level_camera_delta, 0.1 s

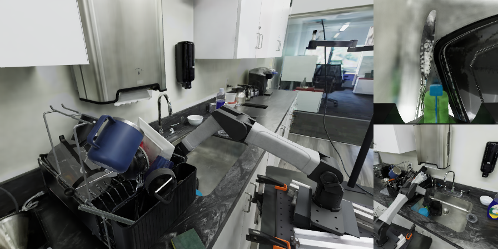R -54 591 664, -33 94 7, 46 9 89, 33. Camera 620, 0 35 94, 100 1 0

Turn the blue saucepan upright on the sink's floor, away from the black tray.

R502501499500500499495
